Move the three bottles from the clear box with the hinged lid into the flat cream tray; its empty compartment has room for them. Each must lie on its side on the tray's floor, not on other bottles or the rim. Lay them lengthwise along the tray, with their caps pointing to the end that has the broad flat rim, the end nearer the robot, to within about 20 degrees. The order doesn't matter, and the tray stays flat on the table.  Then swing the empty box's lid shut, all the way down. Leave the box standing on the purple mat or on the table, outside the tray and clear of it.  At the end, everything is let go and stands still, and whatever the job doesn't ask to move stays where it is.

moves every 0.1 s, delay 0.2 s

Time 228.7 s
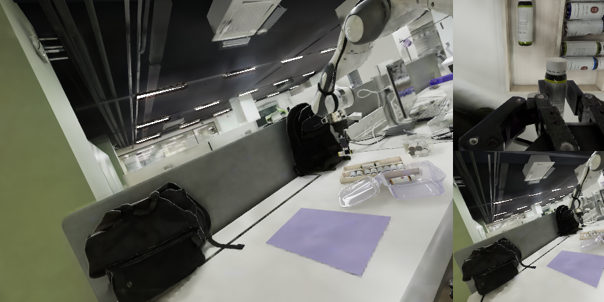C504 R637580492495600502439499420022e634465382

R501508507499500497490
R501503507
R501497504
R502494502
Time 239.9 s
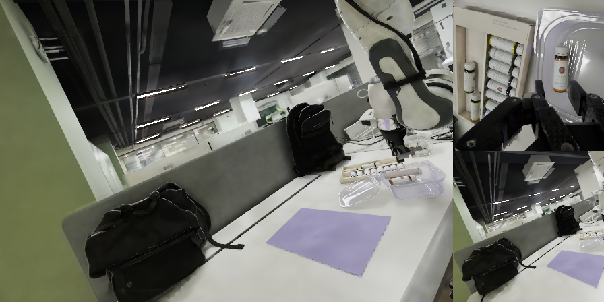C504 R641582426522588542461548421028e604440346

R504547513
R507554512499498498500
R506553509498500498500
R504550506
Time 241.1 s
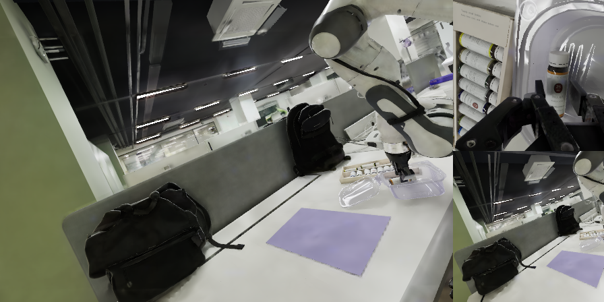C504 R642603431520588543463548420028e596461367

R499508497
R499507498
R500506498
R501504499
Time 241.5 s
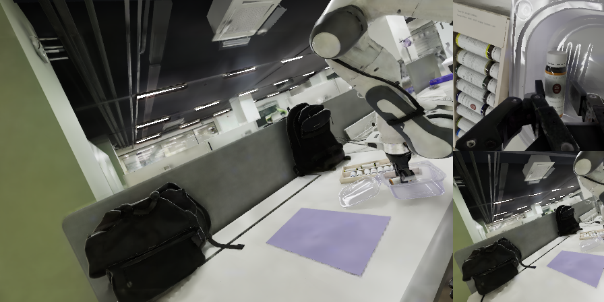C504 R642604431520588543462547420028e597461368

R501502500
hold
hold
hold
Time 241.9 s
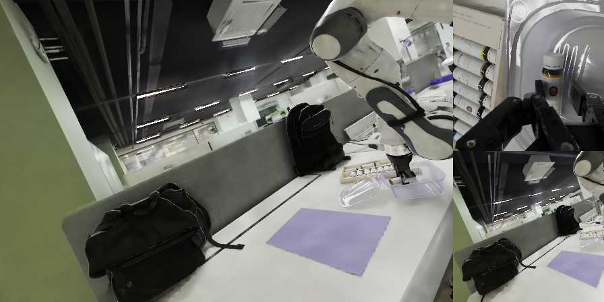C504 R642606431520588542462547420028e597462369

R500499500500500500471
R500499500500500500471
R500499500500500500473
R500500499500500500478
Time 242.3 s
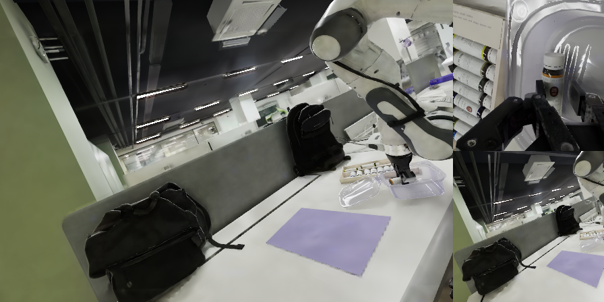C504 R642606431520588542462547420027e597463369

R500500499500500500478
R500500499500500500478
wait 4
R499493497
R498486496
R496468492
R494450488
R494439488497501501490
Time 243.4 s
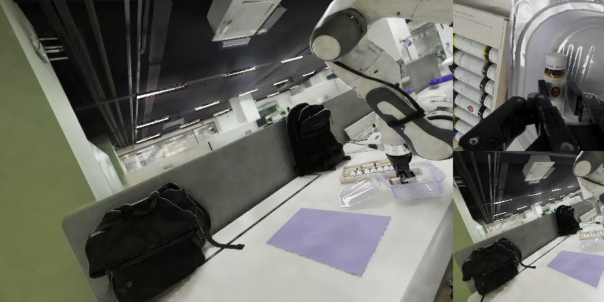C504 R642605431520588543462547420022e597461368

R494435487494502504490
R498444498490503508490
R504454509488504511490
R511469517488504511490
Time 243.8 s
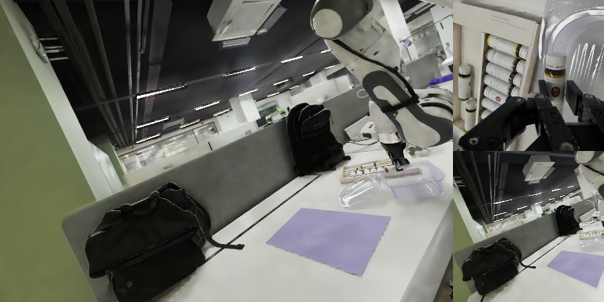C504 R644593433524586544463550422022e598453360

R517473529491503510490
R517476530495502507490
R521482536493502505490
R517487533493503504490
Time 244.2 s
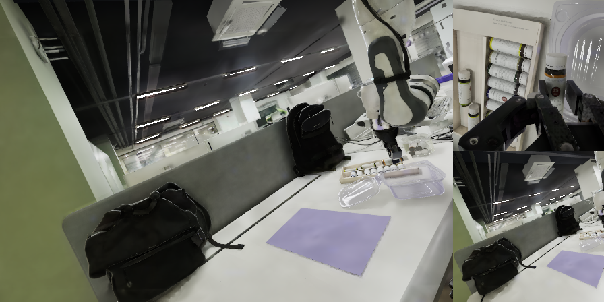C504 R645586435517593532455536418022e622439353

R522491547489505507490
R529493561486506509490
R534497569484507510490
R536502574484507510490
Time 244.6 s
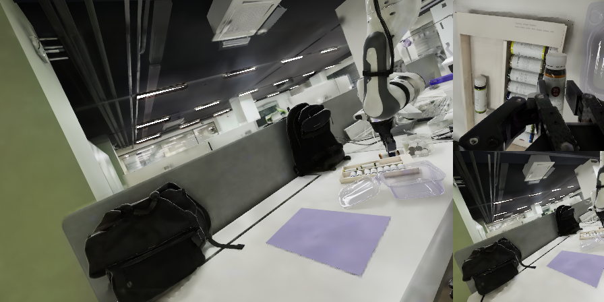C504 R651583444513596525449528418022e635438354

R531507566486506509490
R524509558488505508490
R515507544491503506490
R510503533494502505490
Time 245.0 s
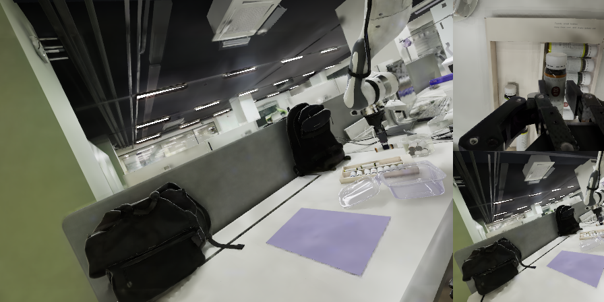C504 R662582463505600507440508420022e644446365

R505498520496501504490
R502494511498500503490
R501491506
R501490503
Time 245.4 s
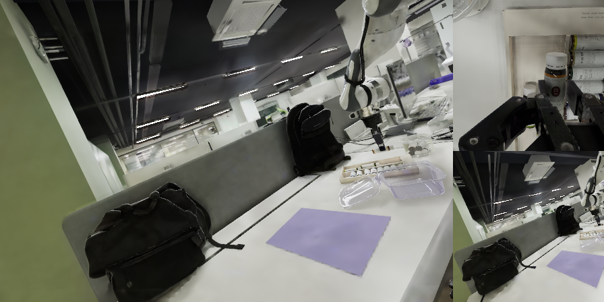C504 R665585472501600501438502422022e646455373

R501490502
R501490502
R501491502
R501493501
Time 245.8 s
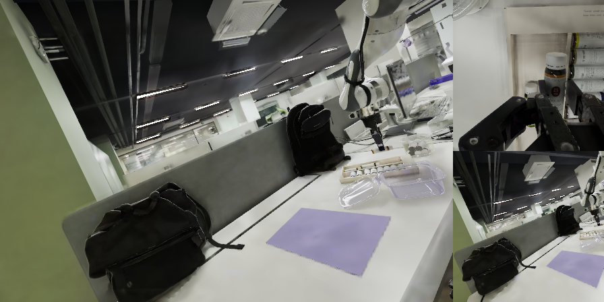C504 R665585473501600501438501421022e647455374

R500496500
R499498499
R499499498
hold
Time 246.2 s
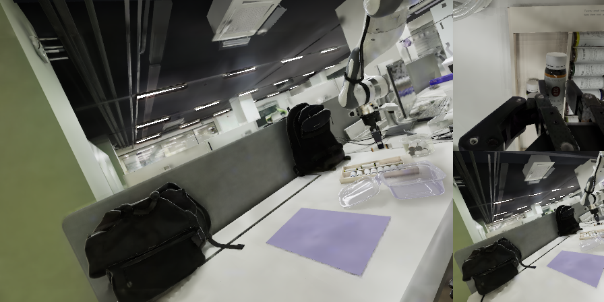C504 R665583474499600500438500421022e648455374

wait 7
R500505498
R501510498
R502524497
R504537497
R505546499
R507550502
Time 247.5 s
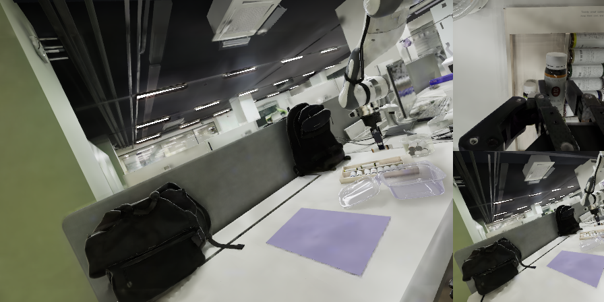C504 R665585472499600499438499421022e648456374

R507546505
R507540506
R506530508
R506523509
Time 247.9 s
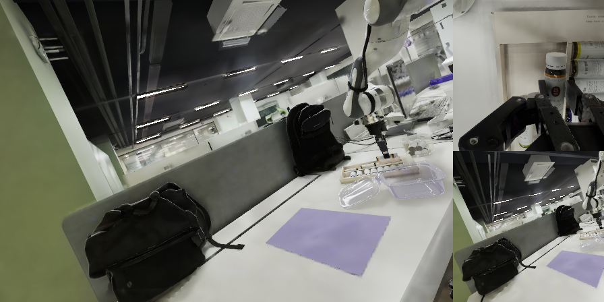C504 R665596470499600498438498421022e649460377

R506518511
R506515511
R506513512
R506513512
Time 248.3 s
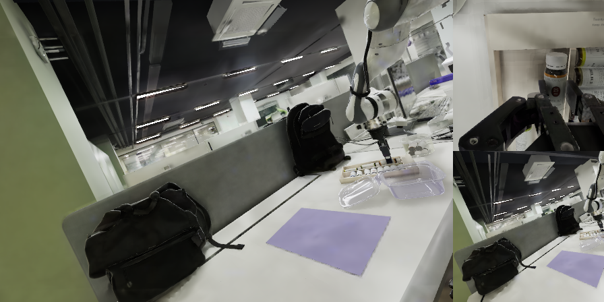C504 R665601469499600498438498421022e649463379

R506512512
R506511512
R506511511
R506510511
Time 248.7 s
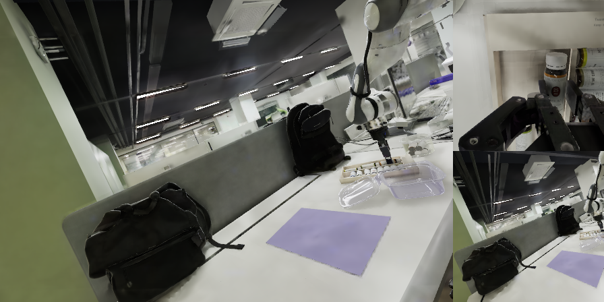C504 R665602469499600498438498421022e649464380

R505510510
R503508507
R501504505
R500500502
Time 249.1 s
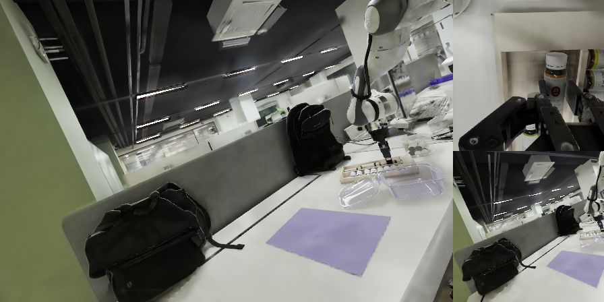C504 R666604471499600500438499421022e650465380

R499498500
R499498499
R499499498
R499499498
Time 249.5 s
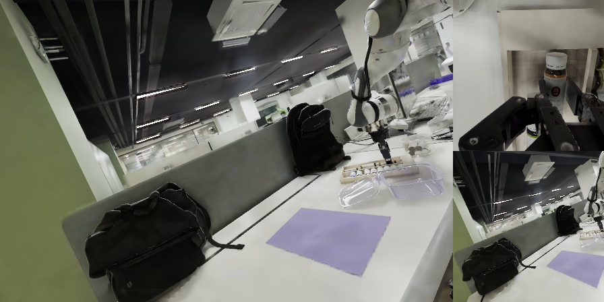C504 R667605473499600500438500421022e650467381

R499499498
R499499498
R499499498
R499499498
R499499498
R499499498499500500514
R499499498499500500507
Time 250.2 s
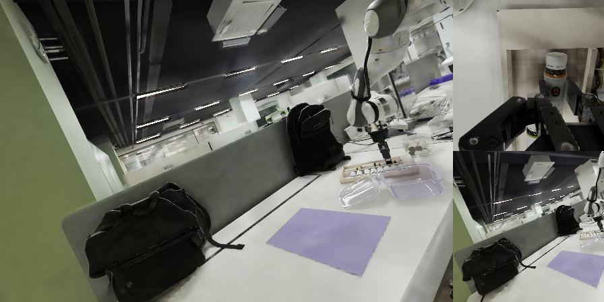C504 R667605473500600500439500421022e649467381

R500499498499500500507
R500499498
R501499498
R501499498
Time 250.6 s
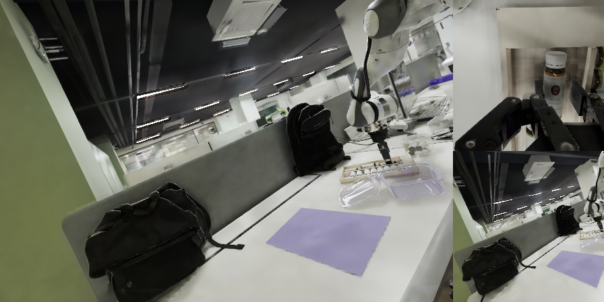C504 R667605473500600500439500421029e649467381

R500499498
R500499498
hold
hold
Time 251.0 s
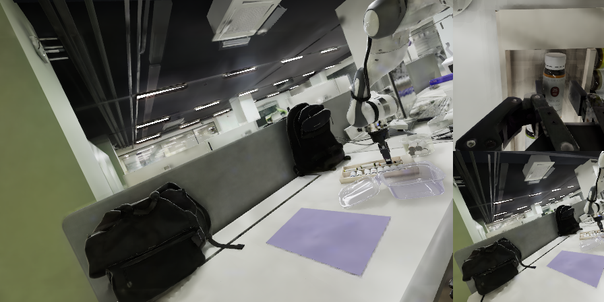C504 R667605472500600500439500421028e649467381

hold
R500498500
R500491499
R500485499
R496471495501496499500
R492460490501491499500
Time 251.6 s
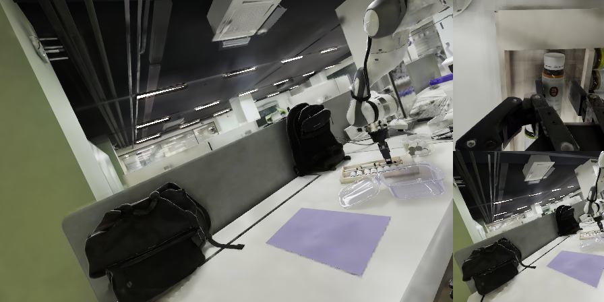C504 R667604472500600500439499421028e649466381

R483456481501480498500
R476456472501471496500
R466462464502459495500
R460469458502450493500
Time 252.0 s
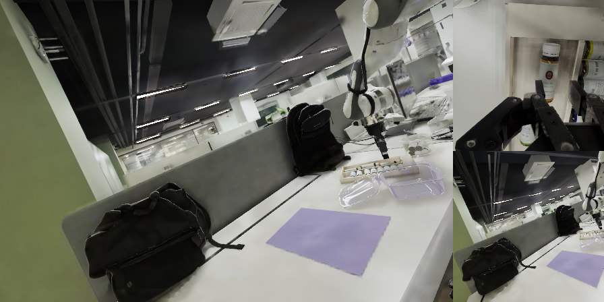C504 R665594472500600501447501415028e648460377

R456475457504444492500
R455479457505441491500
R455482458505440490513
R455483458505440488513
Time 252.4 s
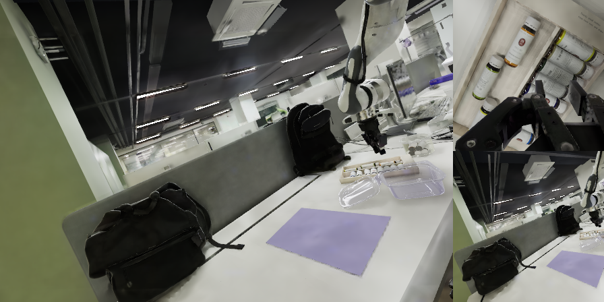C504 R654585463504600503493503400028e644449368

R455484460504440486511
R454486461504440485500
R453488462504440484500
R453490463504441483500
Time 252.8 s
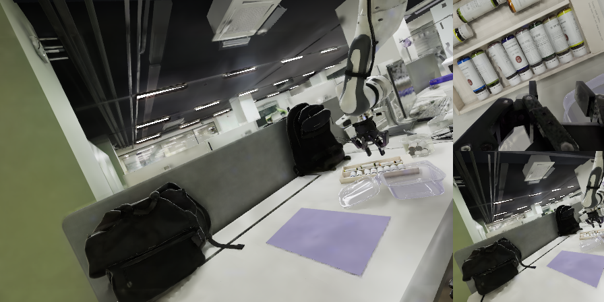C504 R643582453511599509545503411042e640441359

R453494463503442481500
R454496463503443480500
R453500464502444478500
R452502465501446478500
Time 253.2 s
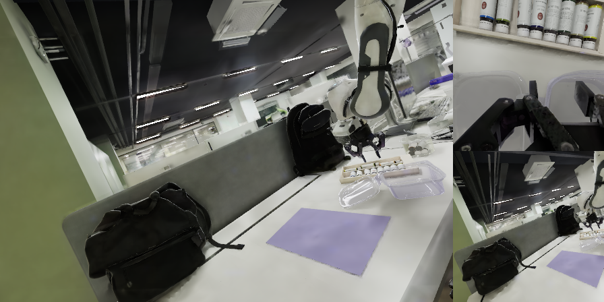C504 R628580442522595522590489459041e633436350

R452506465500447477500
R454508465499449474500
R457510467498452473500
R457512468498455472500
